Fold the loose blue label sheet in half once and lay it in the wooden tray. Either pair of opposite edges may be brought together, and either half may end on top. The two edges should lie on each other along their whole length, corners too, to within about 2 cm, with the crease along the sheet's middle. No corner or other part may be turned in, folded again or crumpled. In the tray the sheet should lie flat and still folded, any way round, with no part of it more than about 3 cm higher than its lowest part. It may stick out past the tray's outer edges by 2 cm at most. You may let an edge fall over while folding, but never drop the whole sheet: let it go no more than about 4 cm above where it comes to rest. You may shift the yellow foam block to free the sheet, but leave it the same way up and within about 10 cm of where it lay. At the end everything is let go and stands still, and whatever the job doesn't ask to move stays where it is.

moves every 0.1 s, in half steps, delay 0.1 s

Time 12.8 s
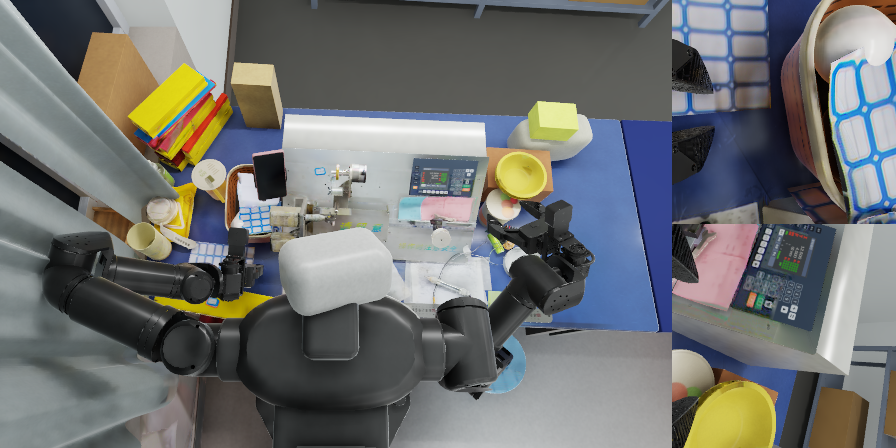C572 R609773355469558575593501537092e574767254 L438825324504593537599500490027e375705291

L500500500500500500474
L502500498500500498482
L500500496500500500493
L500500496500500500493
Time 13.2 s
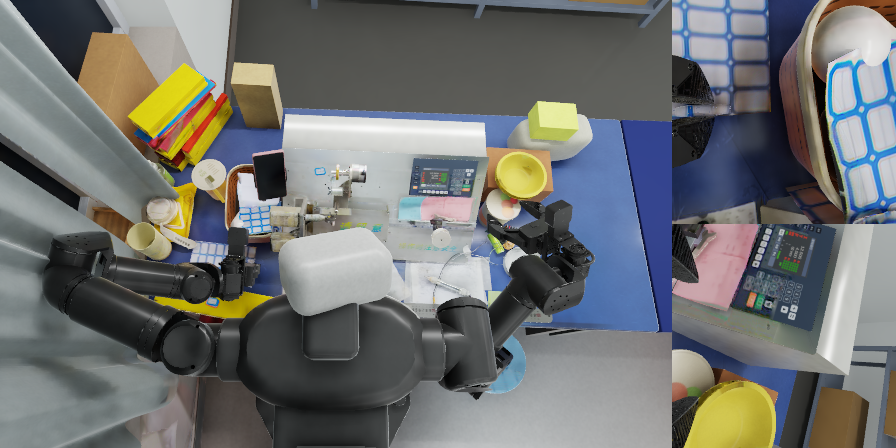C572 R609773355469558575593501537092e574767254 L438825324504593538599500490008e375705291

L500500496500500500493
hold
hold
hold
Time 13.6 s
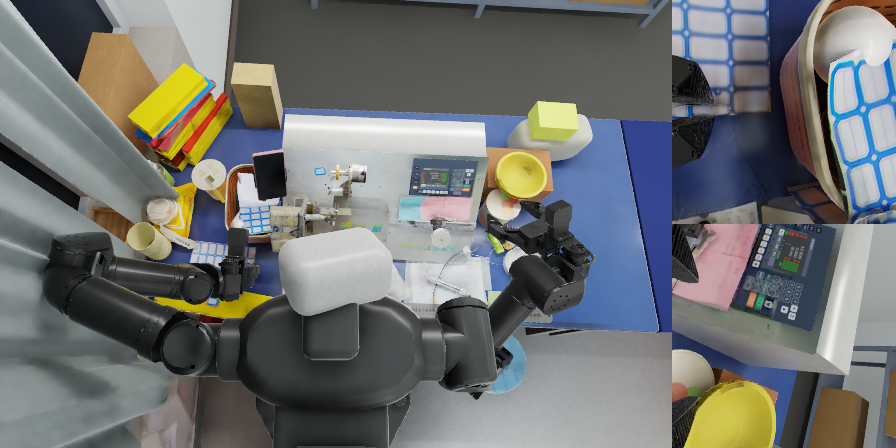C572 R609773355469558575593501537092e574767254 L438825324504593538599500490008e374704289

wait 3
L498470492500506500493
L497438484498510500493
L498420496502506500493
L496416504504504498493
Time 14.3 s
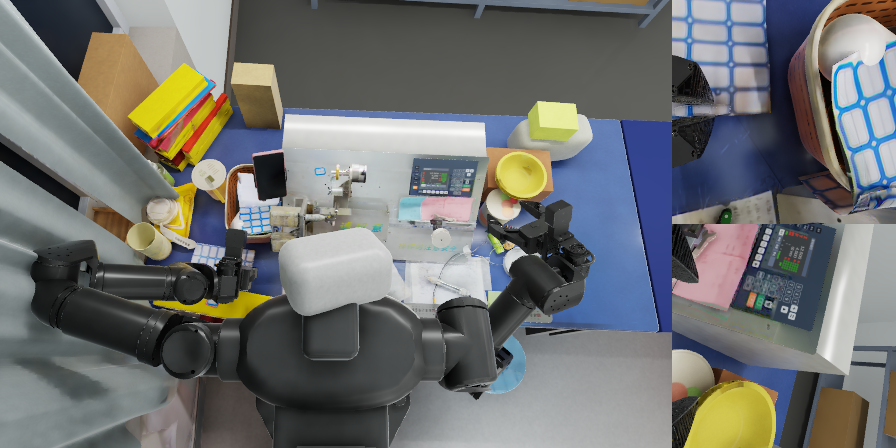C572 R609773355469558575593501537092e574767254 L437815320505593536599501484008e370702278

L490418509
L485418519
L472438528506496498493
L458460528506498500493
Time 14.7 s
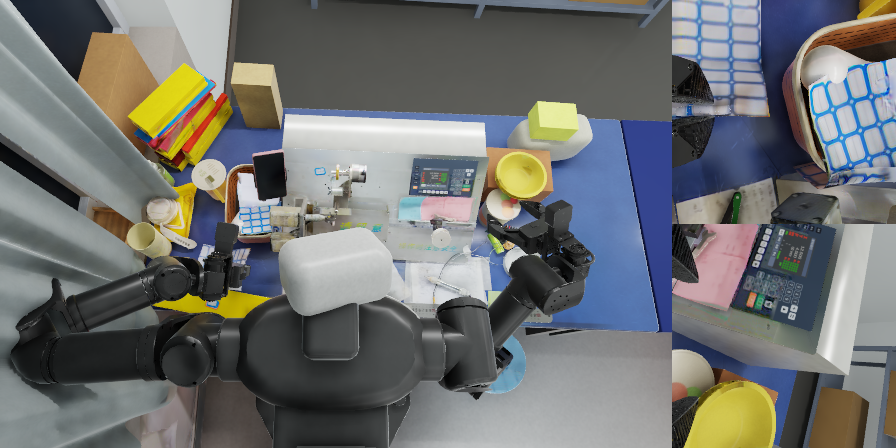C572 R609773355469558575593501537092e574767254 L434802320506593535598500483008e367706257

L447482523
L445494521
L441506517
L441510517
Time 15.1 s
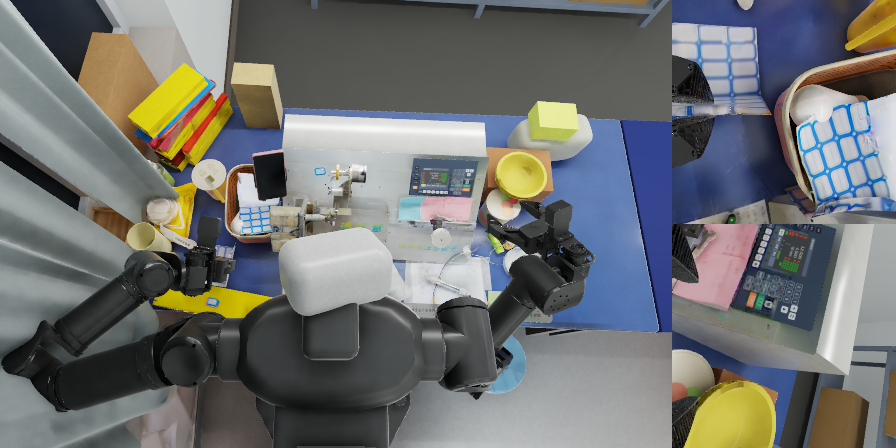C572 R609773355469558575593501537092e574767254 L424800323507593536598500482008e369710245

L441518515
L441522513
L445524511
L455520511
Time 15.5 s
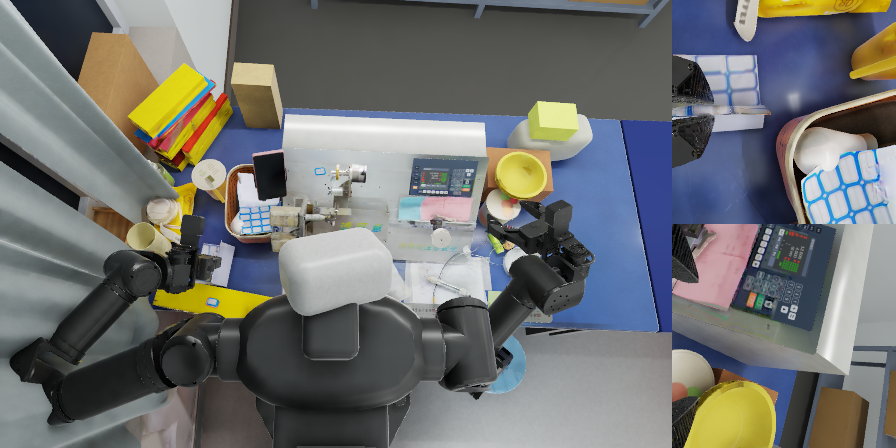C572 R609773355469558575593501537092e574767254 L413805325506593536599500483008e370711241

L462514508
L478508505
L482506505
L482506505
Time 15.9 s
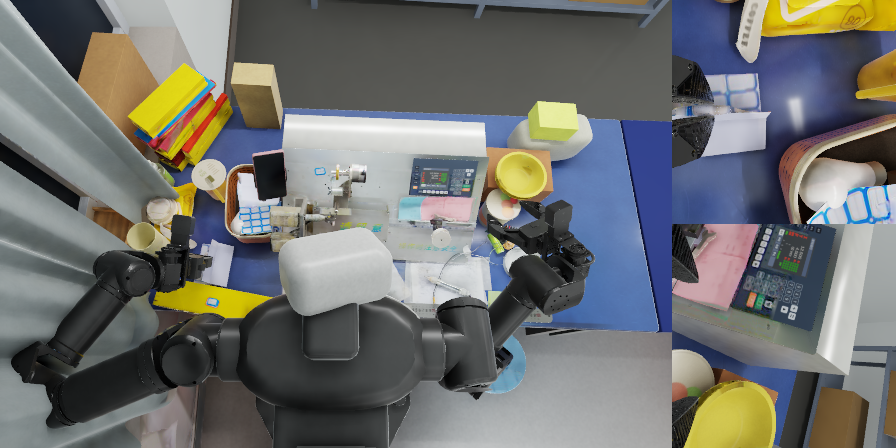C572 R609773355469558575593501537092e574767254 L408807326506593536599500483008e370711239

L480508505
L482506505
L486504505
L488504505
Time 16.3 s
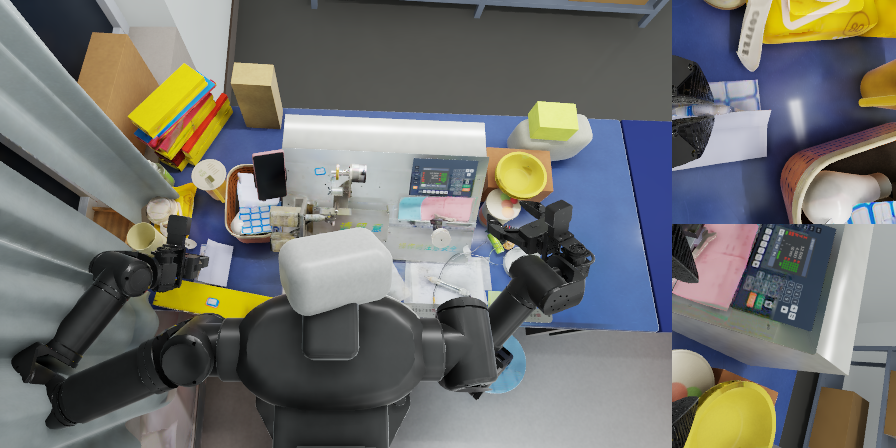C572 R609773355469558575593501537092e574767254 L405809326506593536599500483008e370711239

L488502505
L488502505
L488504505
L492502504
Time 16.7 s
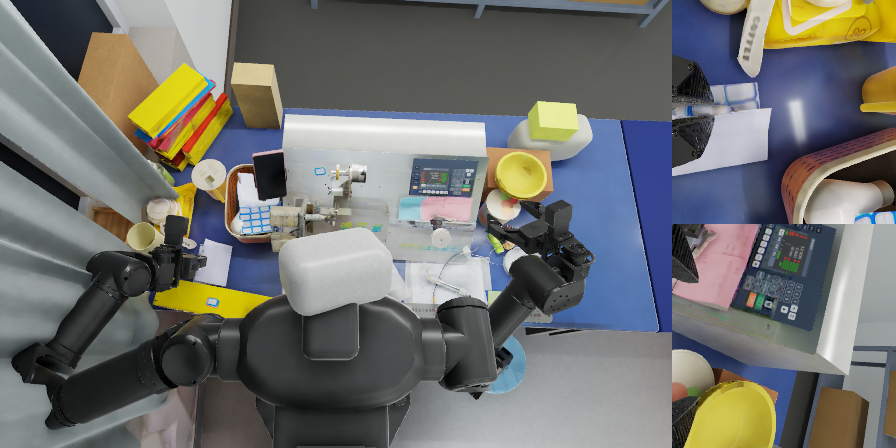C572 R609773355469558575593501537092e574767254 L403810327506593536599500483008e370711239

L496500502
hold
L498498502
L498498504
L498498504
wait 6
L482516503
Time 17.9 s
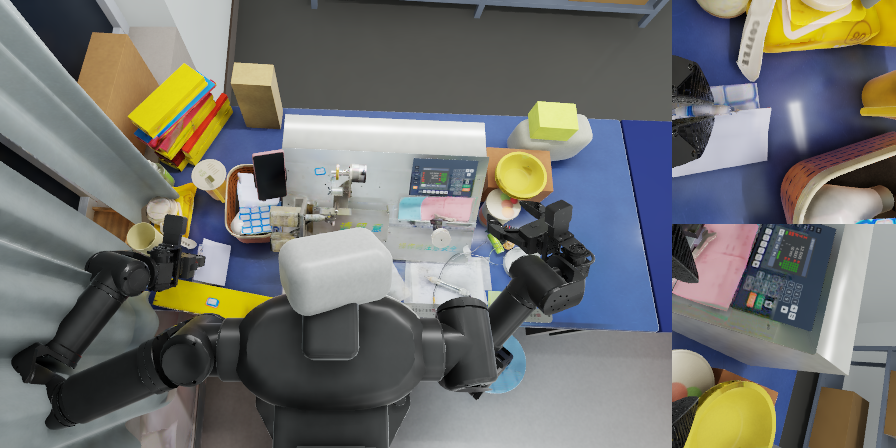C572 R609773355469558575593501537092e574767254 L403810327506593537599500483008e370711239

L466530506
L474524499
L486526495
L488532499
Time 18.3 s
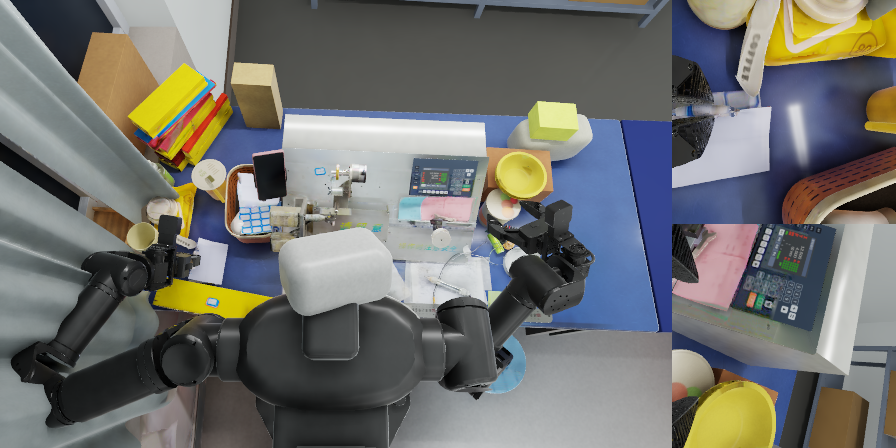C572 R609773355469558575593501537092e574767254 L398814329506593537599500483008e370711240

L488534495
L494520496
L498516496
L498516500
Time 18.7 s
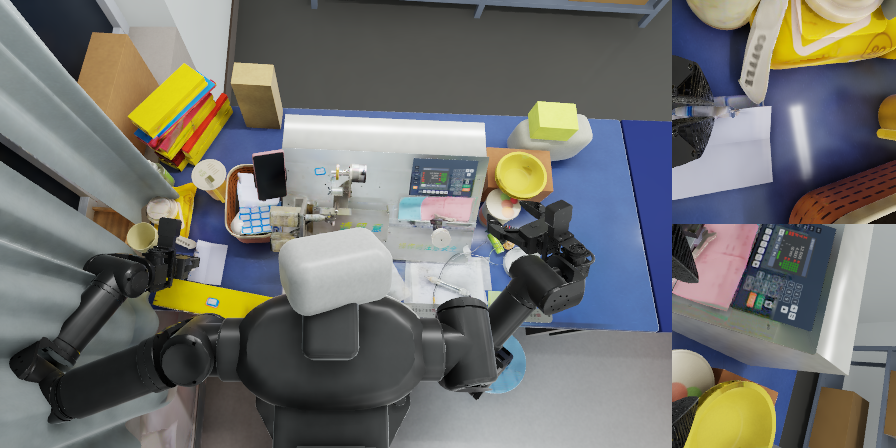C572 R609773355469558575593501537092e574767254 L396819328506593537599500484008e370711242

L500518498
L500514498
L500512496
L498512498
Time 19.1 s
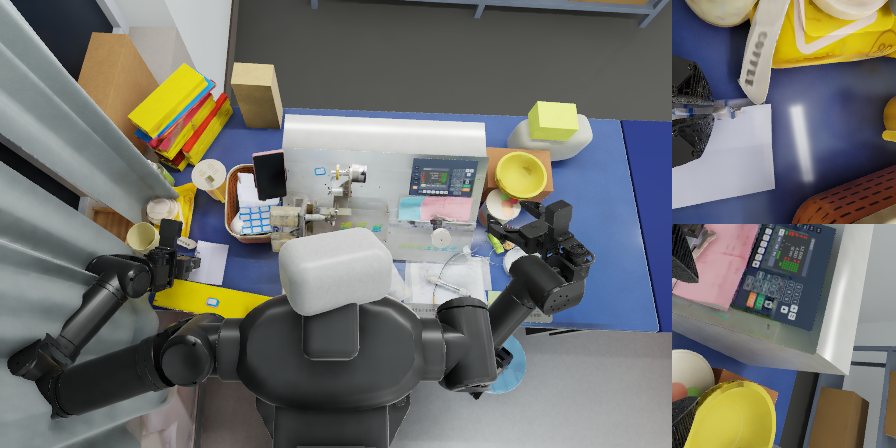C572 R609773355469558575593501537092e574767254 L396821328506593537599500484008e369711243

L498512498
L500512498
L500508498
L500504498500500500519
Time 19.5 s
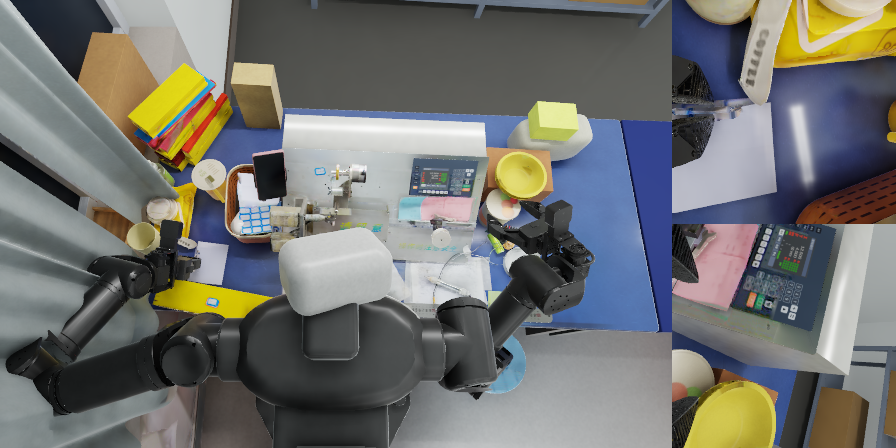C572 R609773355469558575593501537092e574767254 L396823328506593537599500484008e369711244

L500502498500500500519
L500502496500500500515
L500502496500500500506
hold
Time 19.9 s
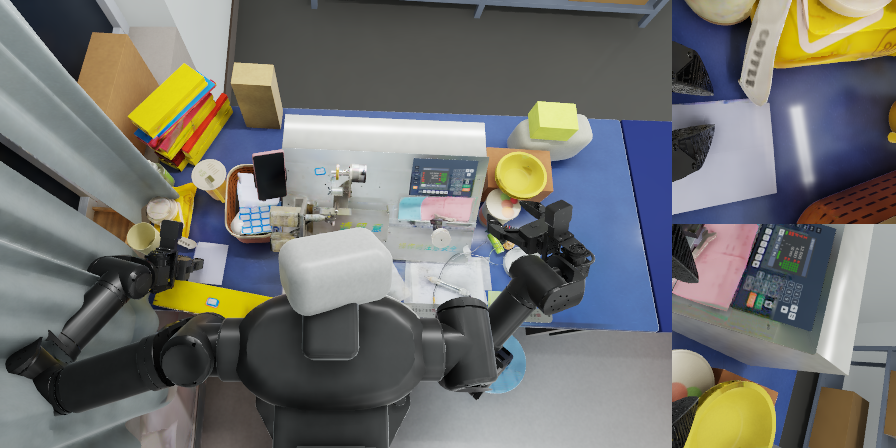C572 R609773355469558575593501537092e574767254 L395824328506593537599500483025e369711244

hold
hold
hold
hold
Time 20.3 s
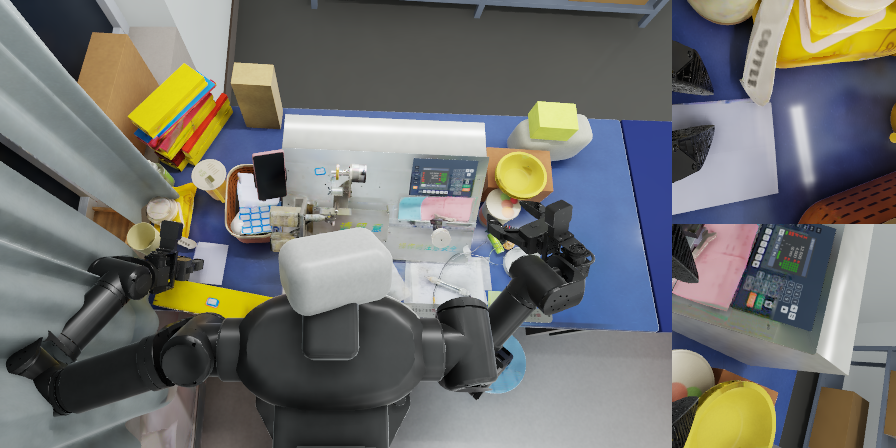C572 R609773355469558575593501537092e574767254 L395824328506593537599500484025e369711244

hold
hold
hold
hold
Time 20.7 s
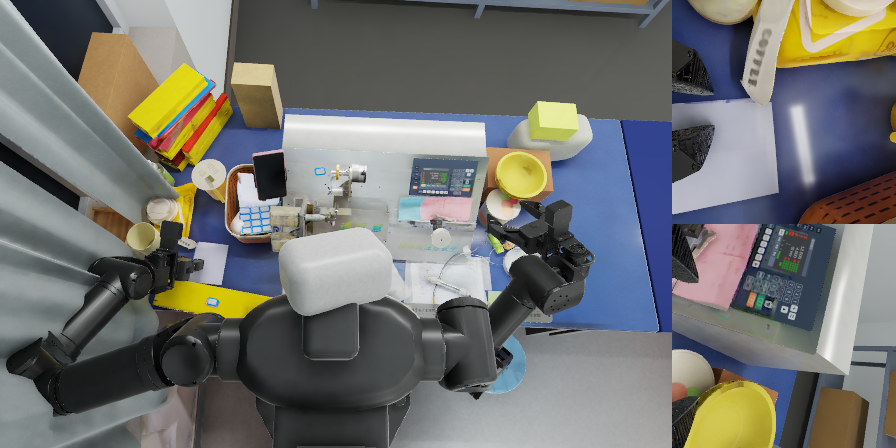C572 R609773355469558575593501537092e574767254 L395824328506593537599500483025e369711244

hold
hold
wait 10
L500504500
L500506500
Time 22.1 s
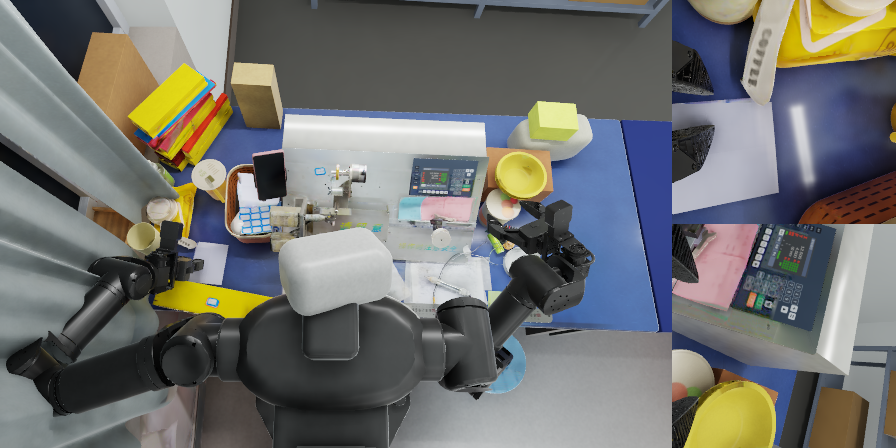C572 R609773355469558575593501537092e574767254 L396824328506593537599500484025e369711244

L498504500498500500475
L498502502500500500475
L498500502500500500483
L498502498500500500493
